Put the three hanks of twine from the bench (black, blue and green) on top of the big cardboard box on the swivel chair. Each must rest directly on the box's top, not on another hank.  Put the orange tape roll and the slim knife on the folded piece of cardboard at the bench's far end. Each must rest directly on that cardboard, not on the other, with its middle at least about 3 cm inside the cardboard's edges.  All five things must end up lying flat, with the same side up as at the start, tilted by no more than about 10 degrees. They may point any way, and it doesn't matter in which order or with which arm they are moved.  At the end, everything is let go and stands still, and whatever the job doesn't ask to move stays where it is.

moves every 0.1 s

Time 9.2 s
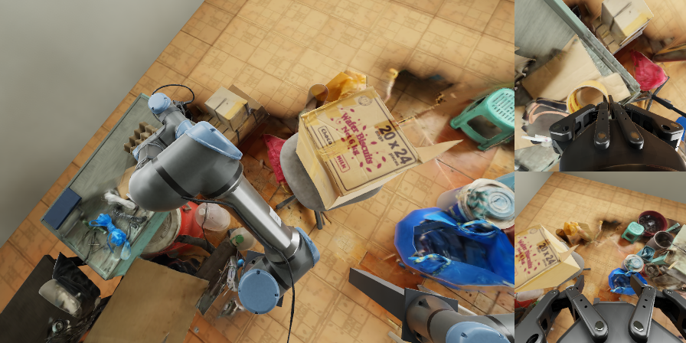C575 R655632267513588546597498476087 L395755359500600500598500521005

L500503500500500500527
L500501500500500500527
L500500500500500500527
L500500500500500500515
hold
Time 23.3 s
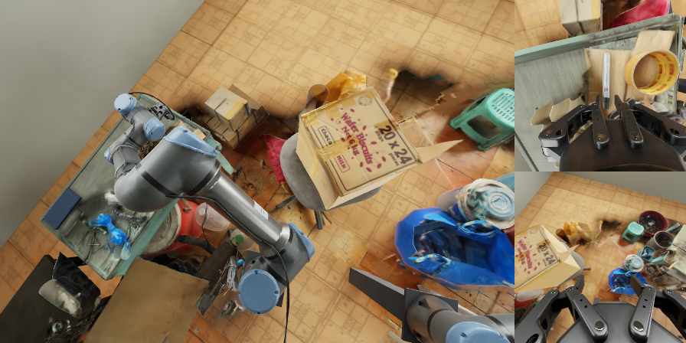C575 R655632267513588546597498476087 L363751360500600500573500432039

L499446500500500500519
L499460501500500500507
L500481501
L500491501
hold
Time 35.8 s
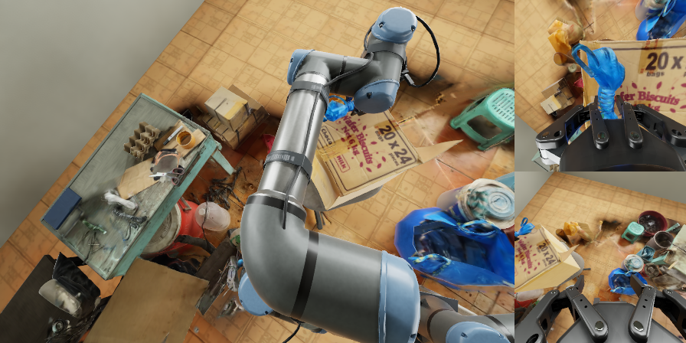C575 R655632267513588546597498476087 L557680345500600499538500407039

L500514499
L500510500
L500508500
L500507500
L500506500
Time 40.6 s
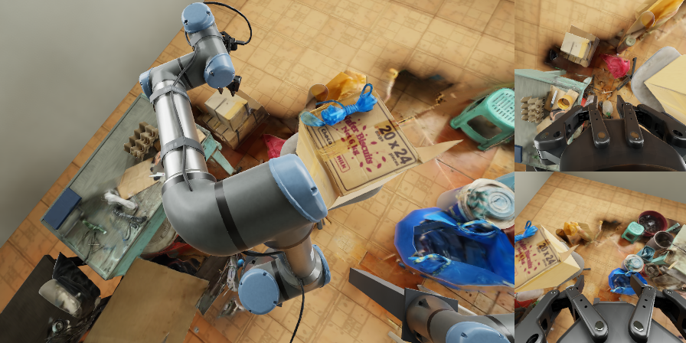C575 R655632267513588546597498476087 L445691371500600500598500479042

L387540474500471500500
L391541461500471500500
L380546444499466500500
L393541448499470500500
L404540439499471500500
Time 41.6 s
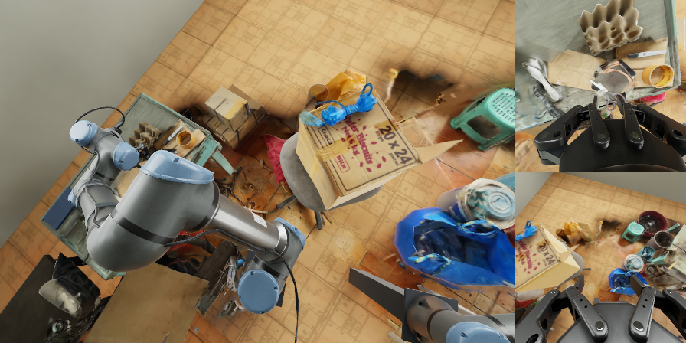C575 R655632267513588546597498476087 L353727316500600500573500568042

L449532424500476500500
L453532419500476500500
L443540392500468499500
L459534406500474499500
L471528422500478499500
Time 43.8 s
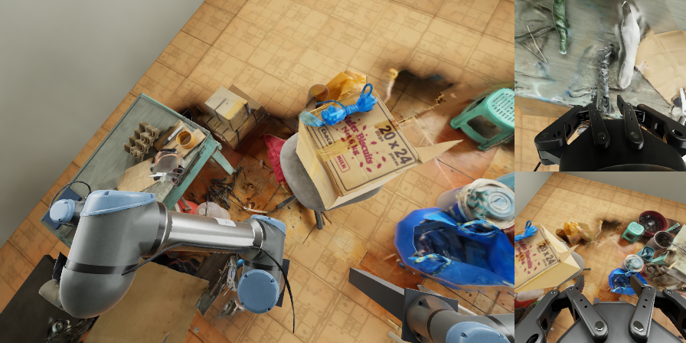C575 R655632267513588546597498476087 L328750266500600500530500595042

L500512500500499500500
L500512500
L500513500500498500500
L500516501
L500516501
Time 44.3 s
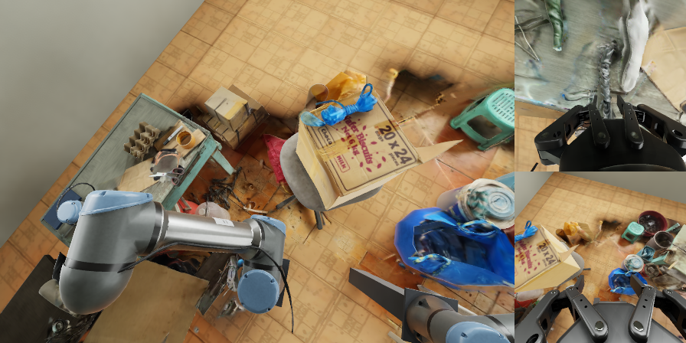C575 R655632267513588546597498476087 L328756266500600500528500596042

L500512501
L500509500
L500507500
L500507500
L500505501
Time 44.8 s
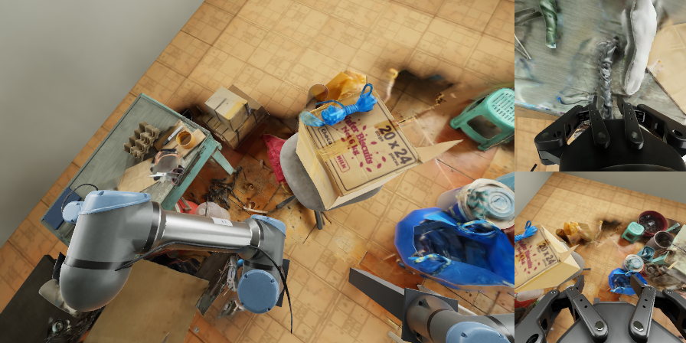C575 R655632267513588546597498476087 L328760266500600500528500596042

L499503501500499500460
L499501501500499500460
L499500500500500500460
L500499500500501500474
L500499500500501500483
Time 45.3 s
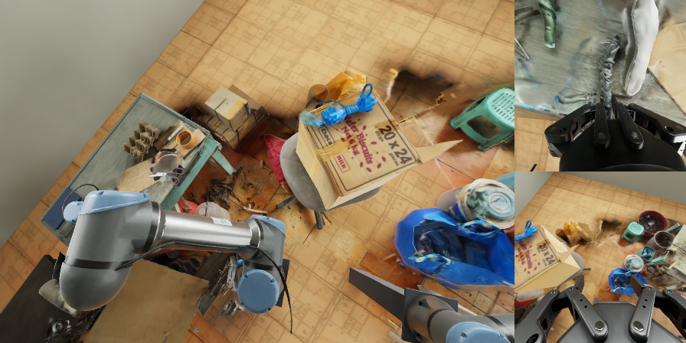C575 R655632267513588546597498476087 L328761266500600500527500596017

L500499500500500500483
L500499500500500500483
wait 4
L499490500
L500482500
L499460500
L499445500
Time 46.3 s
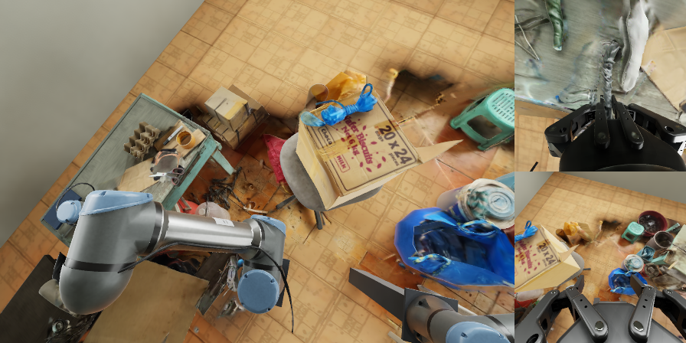C575 R655632267513588546597498476087 L328752266500600500528500596017

L501434506
L503435511
L508439522
L510442529
L513446536
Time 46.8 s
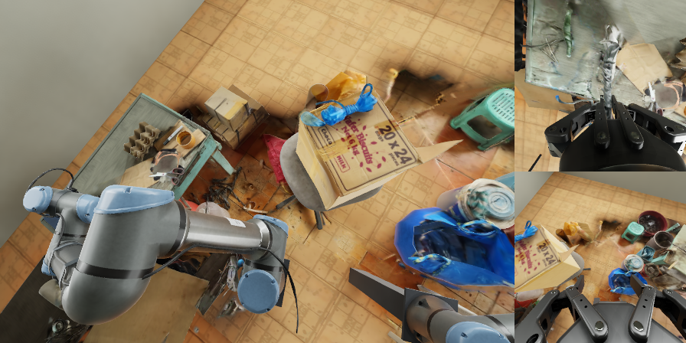C575 R655632267513588546597498476087 L331724274500600500528500596017

L513447538
L513448539
L513448539
L513448538
L514448538
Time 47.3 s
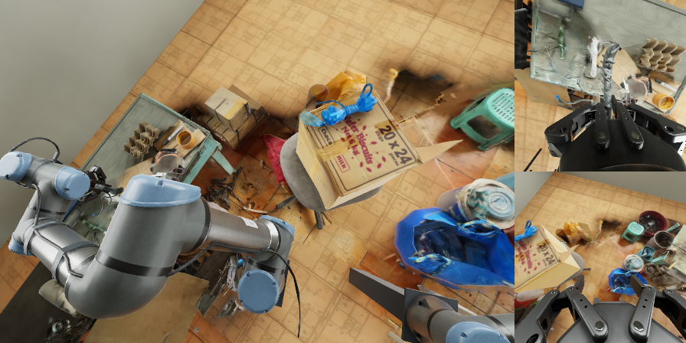C575 R655632267513588546597498476087 L337700291500600500528500596017

L514447538
L514448538
L512453534
L510459531
L509466525
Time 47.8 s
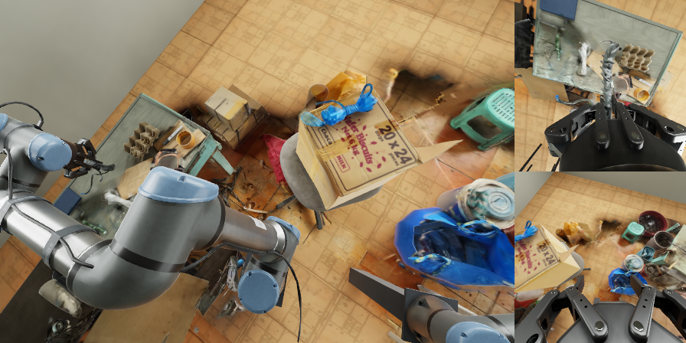C575 R655632267513588546597498476087 L343678307500600500528500596017

L508470523
L505484513
L501494506
L499502500
L499502500
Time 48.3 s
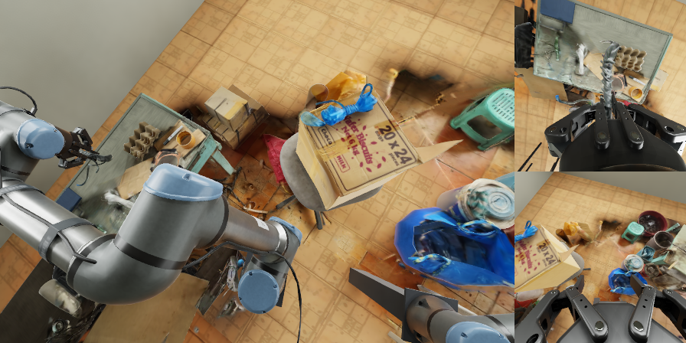C575 R655632267513588546597498476087 L345672311500600500528500596017

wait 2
L503501504
L512500514500501500490
L527499530500503500490
L543499545500506500490
L560497558500507500490
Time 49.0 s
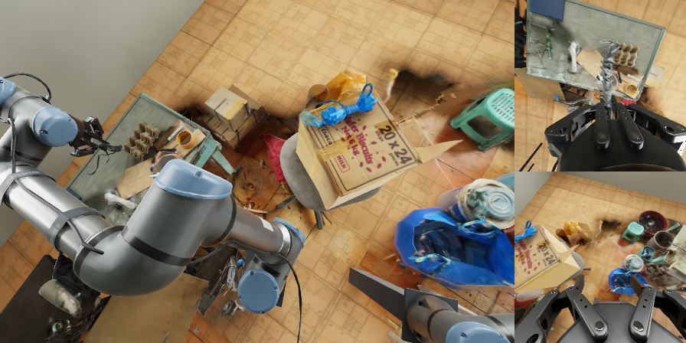C575 R655632267513588546597498476087 L355673322500600500532500595017

L576497567500509500490
L592496572500510500490
L608496573500512500490
L623496571500513500490
L637496565500514500490
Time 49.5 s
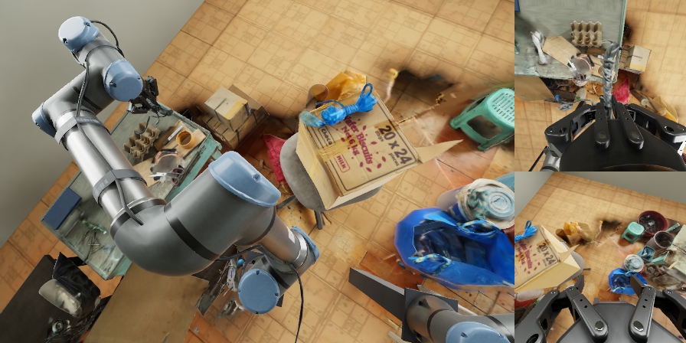C575 R655632267513588546597498476087 L402672354500600500548500588017

L649496556500514500490
L599497532500509500490
L605497524500509500490
L622497517501511500490
L609497514501510500490
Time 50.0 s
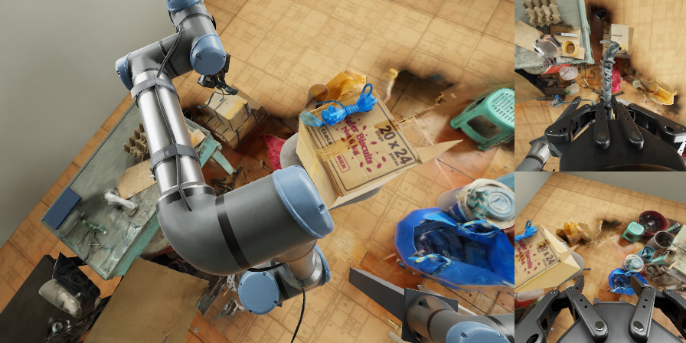C575 R655632267513588546597498476087 L458671369500600500563500578017

L608497504501510500490
L623497494500511500490
L610497493500510500490
L605497483500510500490
L614497472500511500490
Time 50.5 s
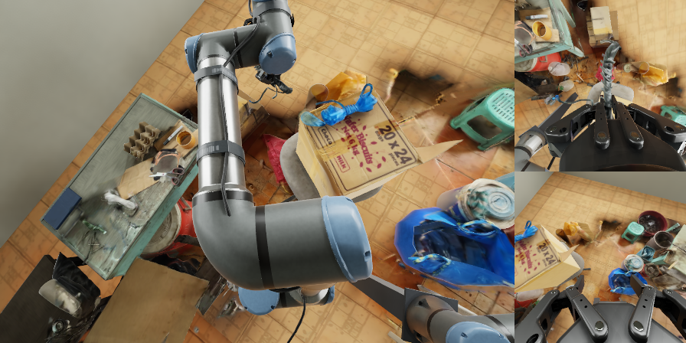C575 R655632267513588546597498476087 L505670365500600500574500567017

L602498474500510500490
L592497466500509500490
L597498456500510500490
L628497435500514500490
L612498432500513500490
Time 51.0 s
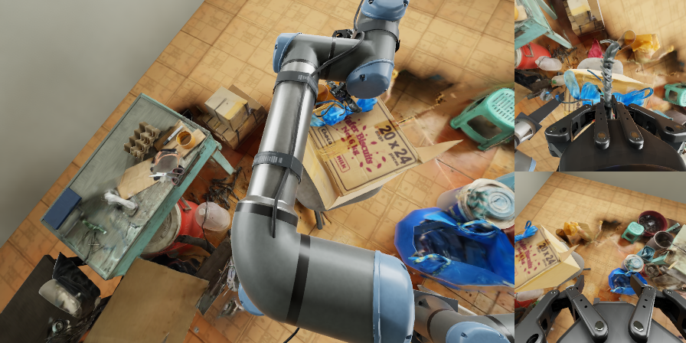C575 R655632267513588546597498476087 L555669345500600499585500553017

L597497431501512500490
L580498434501510500490
L565498440500508500490
L550498450500507500490
L536498461500505500490
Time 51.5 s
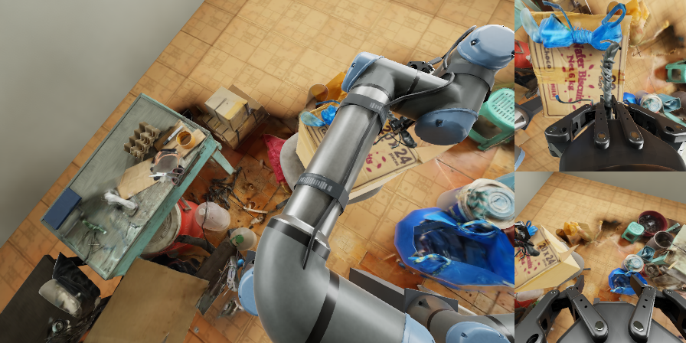C575 R655632267513588546597498476087 L587669318500600500592500540017

L521498476500503500490
L508499489
L502499496
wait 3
L500505499
L500512499
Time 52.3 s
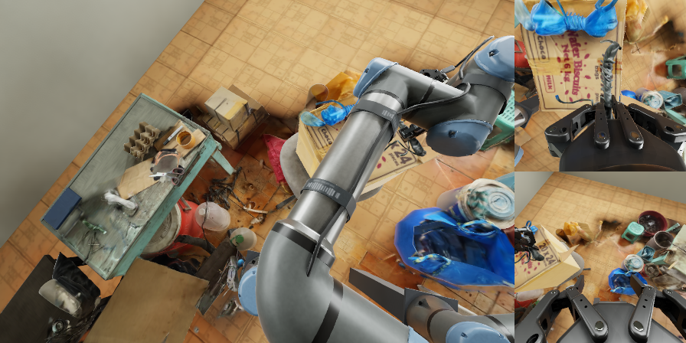C575 R655632267513588546597498476087 L590669313500600499592501539017

L500517500
L500517500
L500517500
L500518500500501500490
L501518500
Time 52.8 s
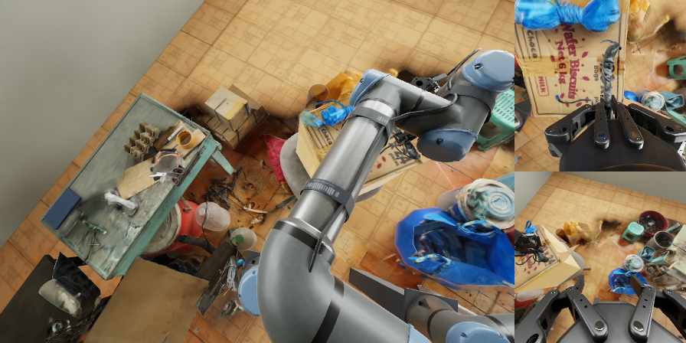C575 R655632267513588546597498476087 L590677313500600500592500538017

L501518500
L501518500
L500518500
L500515500
L500512500
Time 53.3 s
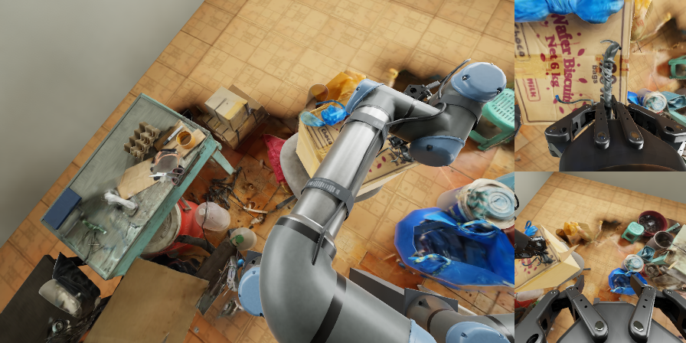C575 R655632267513588546597498476087 L591683313500600500592500538017

L500508500
L500507500
L500504500500500500527
L500503500500500500527
L500502500500500500527
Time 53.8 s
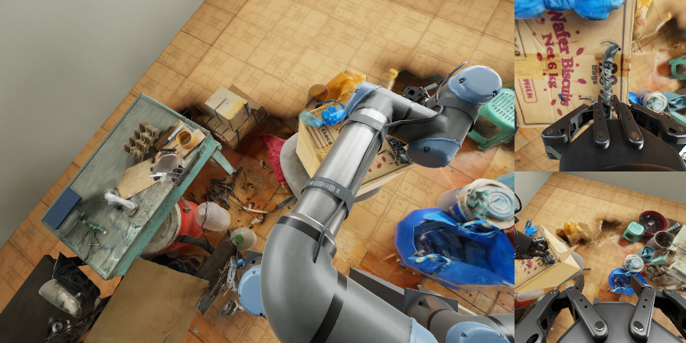C575 R655632267513588546597498476087 L591685313500600500592500538031

L500501500500500500519
L500501500500500500506
hold
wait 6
L500491500
L500482500
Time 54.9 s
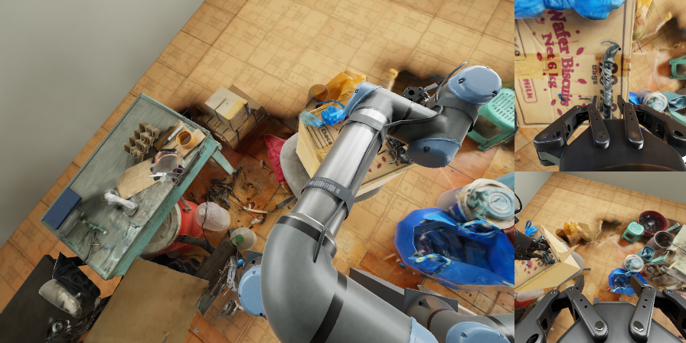C575 R655632267513588546597498476087 L590684313500600500592500538044

L499459502
L497442503
L491437509
L486444514
L484457518
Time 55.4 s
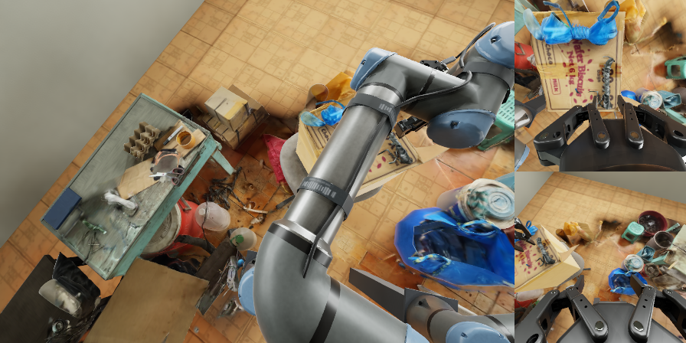C575 R655632267513588546597498476087 L587662316500600499592500538044

L484465517
L490480510
L495491504
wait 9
L498500504
L491503513
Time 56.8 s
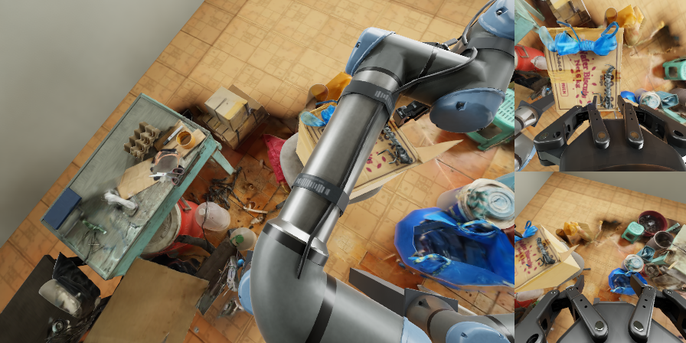C575 R655632267513588546597498476087 L584655320500600500592500538044

L480507528500498500500
L466513544500495500500
L452516558500493500500
L437520568500493500500
L422523575500492500500
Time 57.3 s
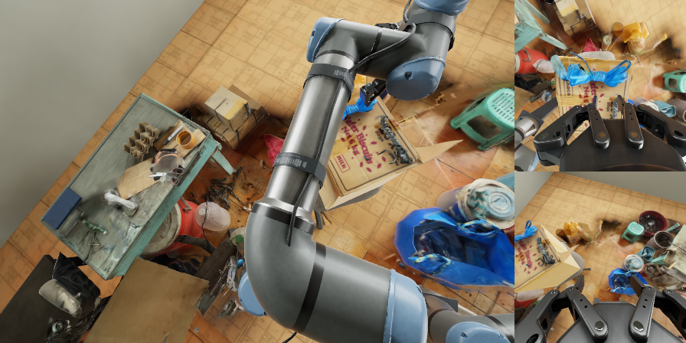C575 R655632267513588546597498476087 L564661343500600500589500545044

L405527579500491500500
L387531580500490500500
L368535577499489500500
L411523548499492500500
L401525541500492500500
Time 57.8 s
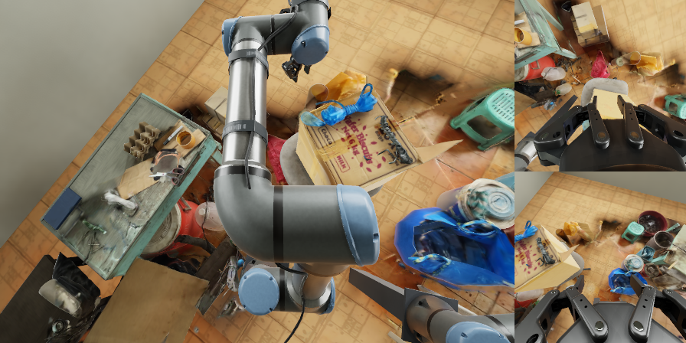C575 R655632267513588546597498476087 L517673374500600500582500558044

L376530539500491500500
L389528533500492500500
L382529523500492500500
L359535513500490500500
L373530510500491500500
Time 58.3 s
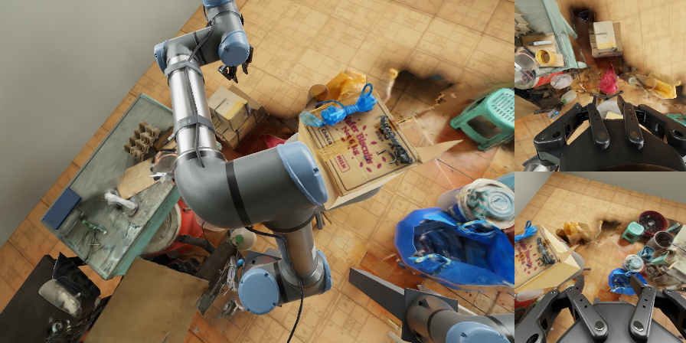C575 R655632267513588546597498476087 L459687387500600500572500569044

L373531496500491500500
L353537482500490500500
L369533482500491500500
L372534468500491499500
L359538450500490500500
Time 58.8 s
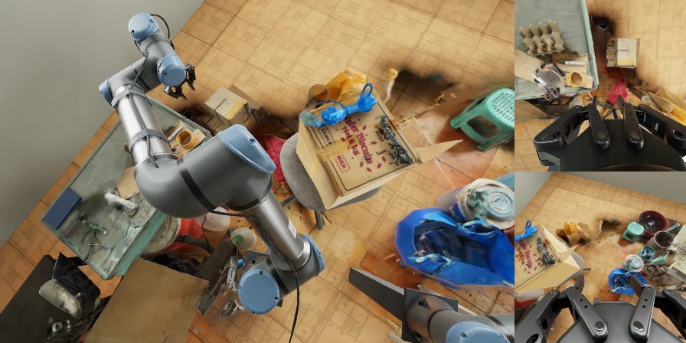C575 R655632267513588546597498476087 L402701379500600500562500578044

L374534454500491500500
L384534442499492500500
L375538423500491499500
L389534430500491499500
L401533423500491500500
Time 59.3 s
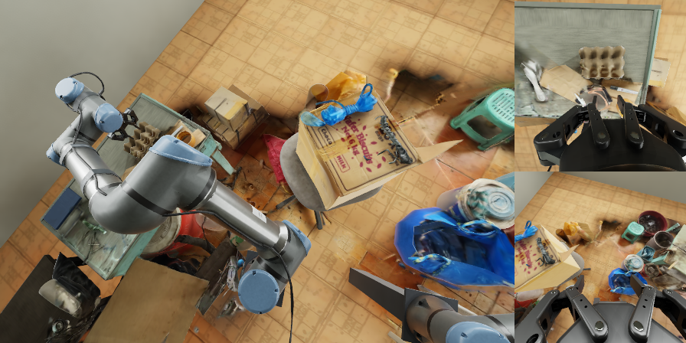C575 R655632267513588546597498476087 L347717350500600500551500586044

L400536407500491500500
L411532416500492500500
L426531414500493500500
L428533403500492500500
L437530413500493500500
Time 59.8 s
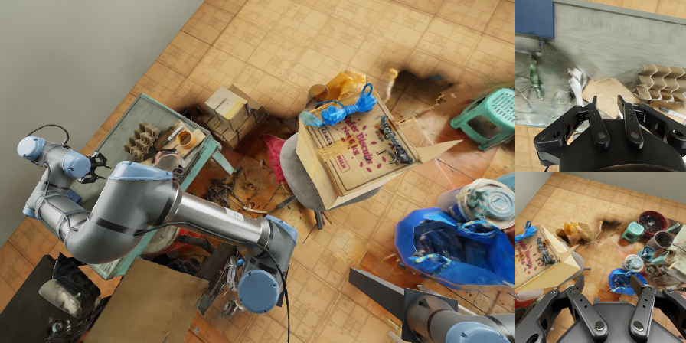C575 R655632267513588546597498476087 L307731308500600500539500592044

L449527418500494500500
L453528413500494500500
L443535385500492500500
L458530402500493499500
L470524420500495499500
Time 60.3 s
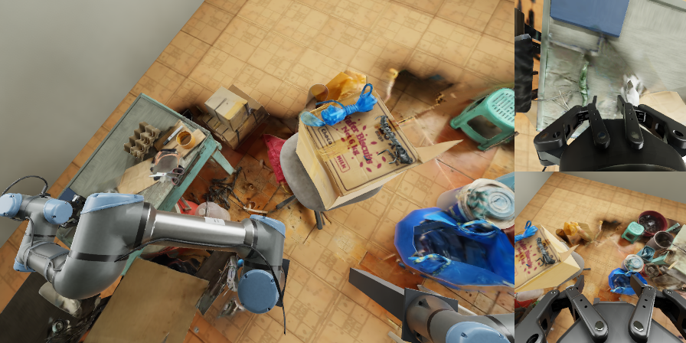C575 R655632267513588546597498476087 L286743267500600500529500596044

L480519440500496500500
L490513463
L496507484
L500504496
L501503499
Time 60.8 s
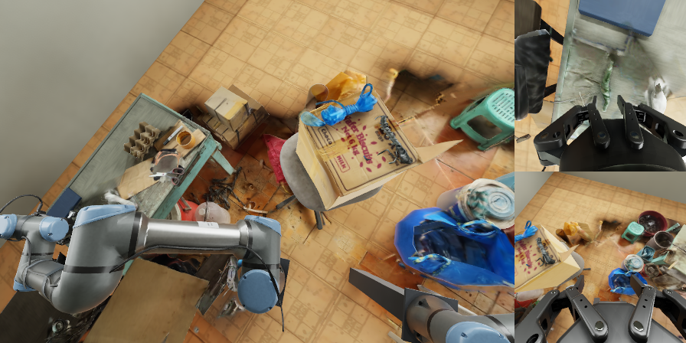C575 R655632267513588546597498476087 L282746255499600500527500596044

L501503500
L500503500
L500502500
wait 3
L500506500
L499512501
L498517502500499500500
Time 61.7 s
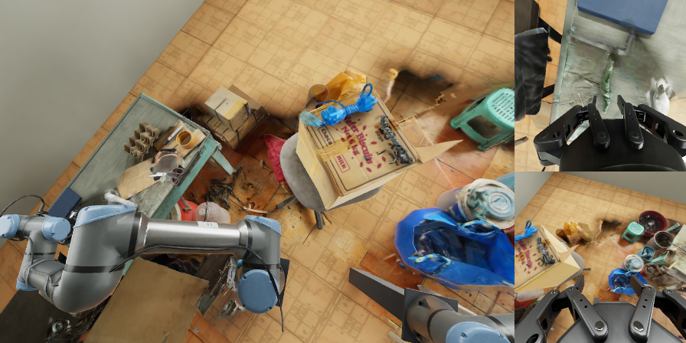C575 R655632267513588546597498476087 L282749255500600500527500596044

L498517503
L498511503
L499511502
L499512501
L500517500
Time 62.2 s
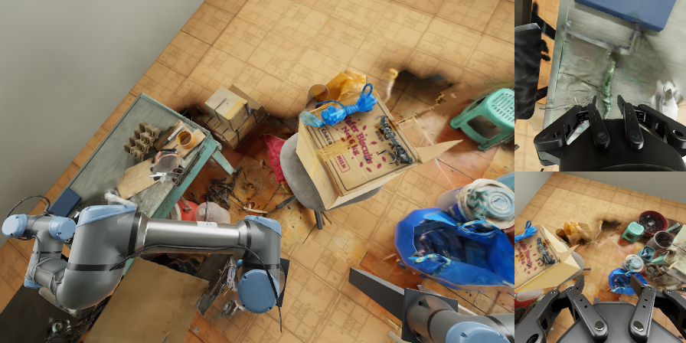C575 R655632267513588546597498476087 L281755255500600500526500597044

L500516500
L500513500
L500511501
L500507501
L500506500
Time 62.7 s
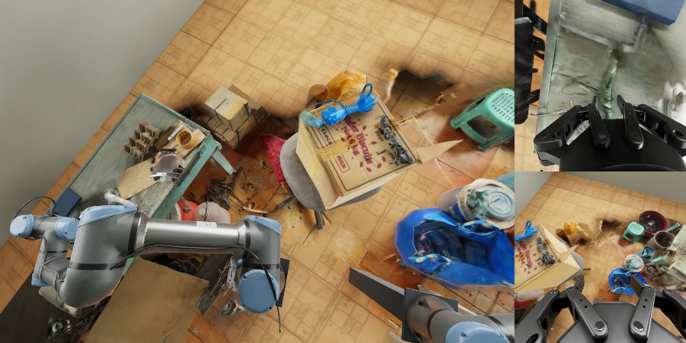C575 R655632267513588546597498476087 L282760255500600500526500597044

L499503500500500500460
L500502500500500500460
L500501501500500500460
L500500501500500500472
L500500500500500500476
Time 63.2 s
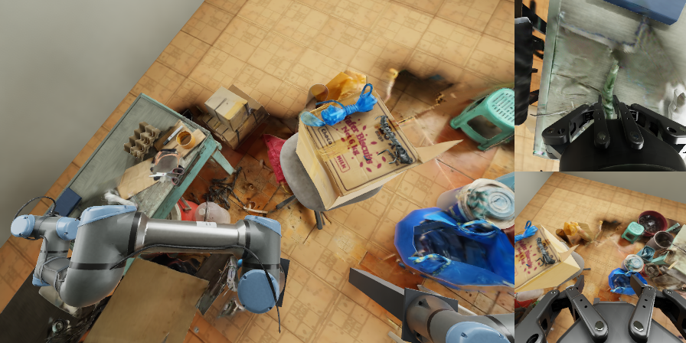C575 R655632267513588546597498476087 L281761255500600500526500597024

L500500500500500500476
L500500500500500500476
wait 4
L500491500
L500482500
L500459500
L499442501
L500431506
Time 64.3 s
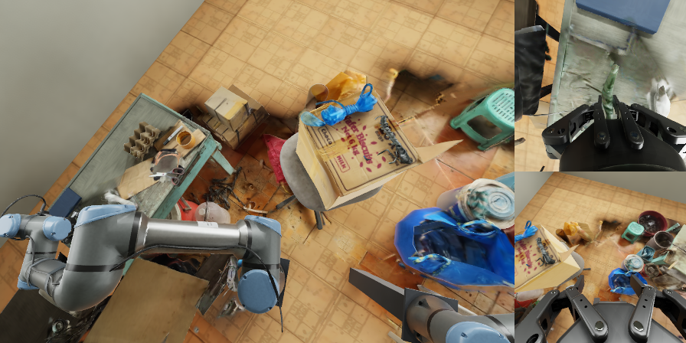C575 R655632267513588546597498476087 L282747255501600500526500597024

L501431511
L504436522
L505439530
L507443538
L507444539
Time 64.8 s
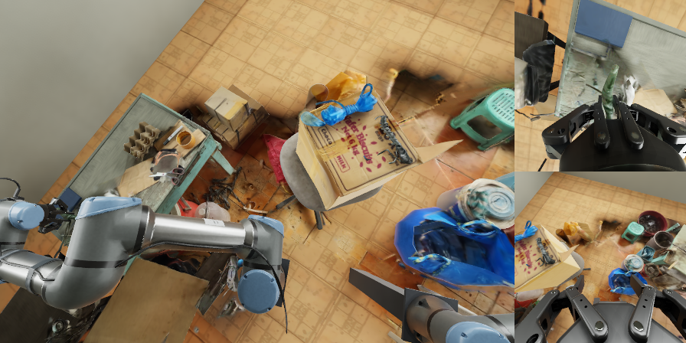C575 R655632267513588546597498476087 L284720267501600500526500597024

L508445540
L508445539
L509444540
L509444540
L507452534
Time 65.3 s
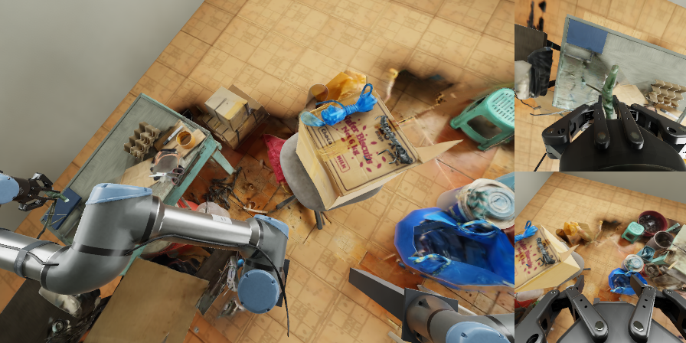C575 R655632267513588546597498476087 L288696285500600500526500597024

L506461527
L503481514
L501493506
hold
hold
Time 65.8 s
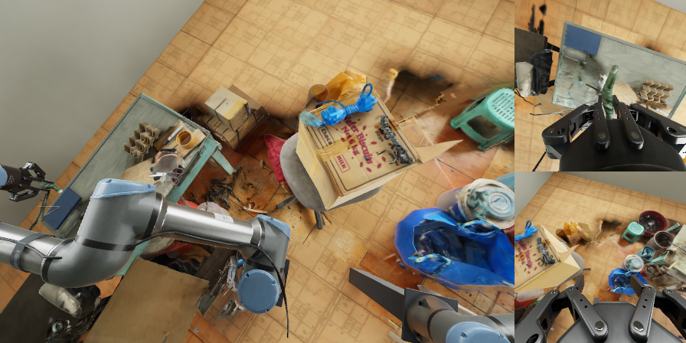C575 R655632267513588546597498476087 L290689290500600500526500597024

L503499505500501500490
L513496520500504500490
L529492542500510500490
L548485565500516500490
L566481582500521500490
L586478595500525500490
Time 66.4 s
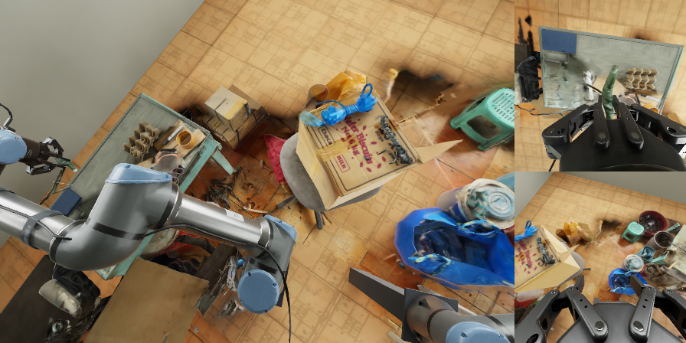C575 R655632267513588546597498476087 L309685315501600500546500589024

L607476603500529501490
L575483567500520501490
L588483566500522500490
L612481571500527500490
L602484562500524500490
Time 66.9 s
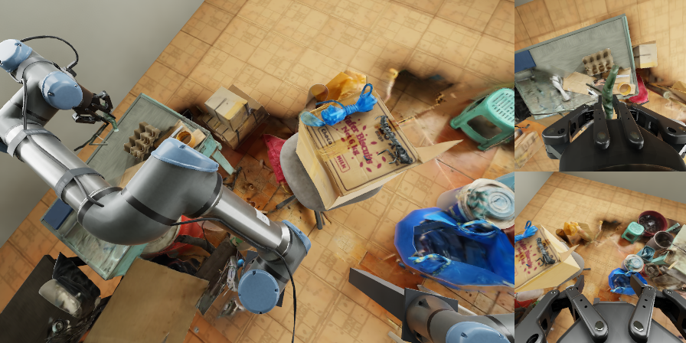C575 R655632267513588546597498476087 L355677351501600499577500564024

L611483554501525501490
L635483550501530500490
L621484543500527500490
L625485529500528500490
L646486520500532500490
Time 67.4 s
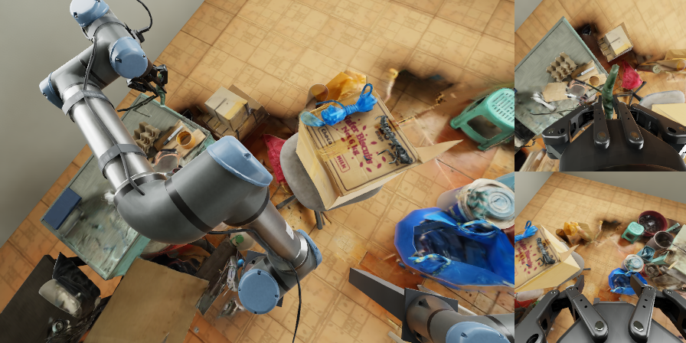C575 R655632267513588546597498476087 L408671369500600499596500527024

L631488516500528500490
L627488500501528500490
L641491485500532500490
L627492485500529500490
L618493472501528500490
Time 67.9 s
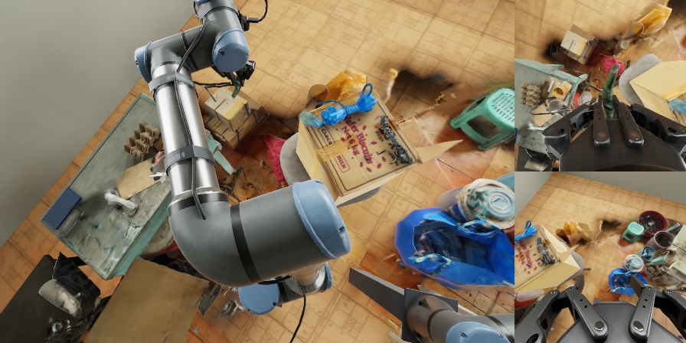C575 R655632267513588546597498476087 L469667366500600499598500480024

L624496456501532500490
L610496460500528500490
L597498452500526500490
L597501439500528500490
L586501444500526500490
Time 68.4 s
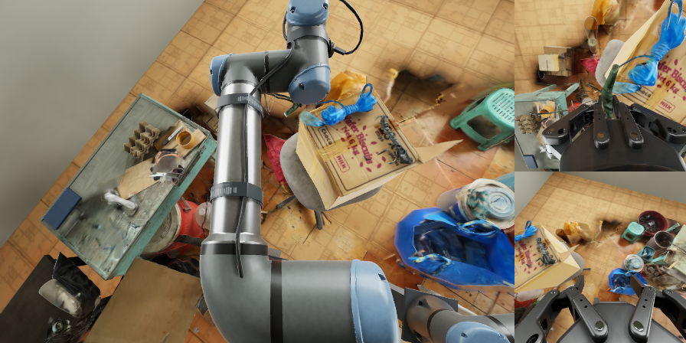C575 R655632267513588546597498476087 L519667343500600499579499438024

L571500442501524500490
L569503434500525500490
L586505410501532500490
L567506418500529500490
L550507427501524500490
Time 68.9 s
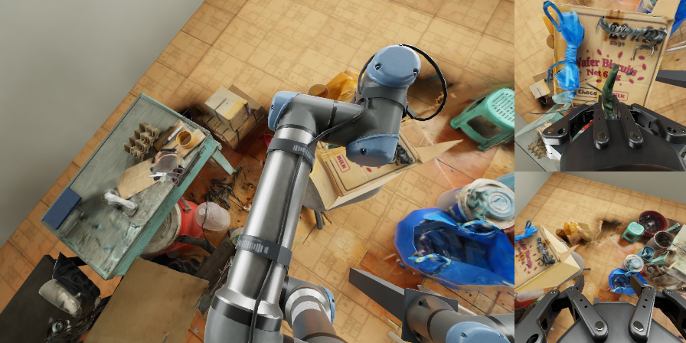C575 R655632267513588546597498476087 L550669311500600500547500412024

L536506440500520500490
L524505455500514500490
L514502473500509500490
L506501487500504500490
L501500496
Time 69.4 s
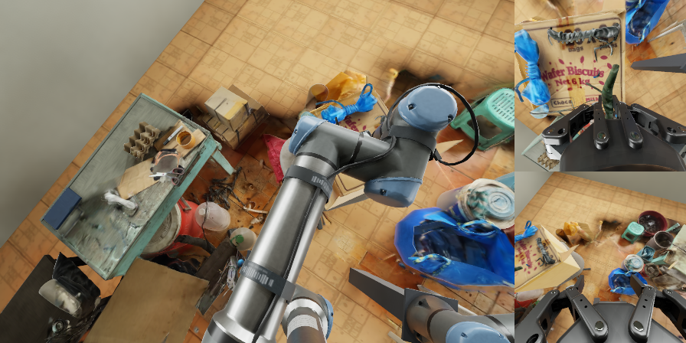C575 R655632267513588546597498476087 L558670295500600500531500405024

hold
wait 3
L500505500
L500512500
L499516501
L499517500
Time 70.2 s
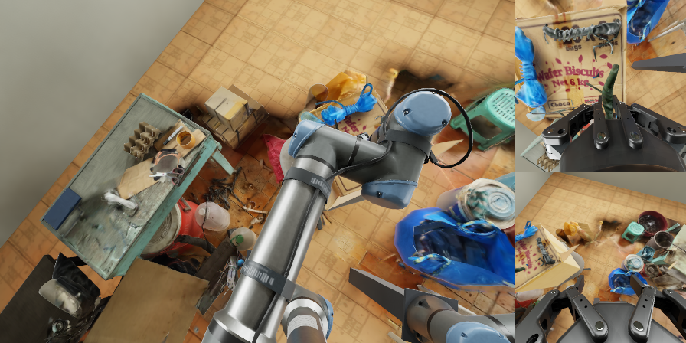C575 R655632267513588546597498476087 L558674295500600500531500405024

L499514501
L500514500
L500515501
L499517500500501500490
L499517500
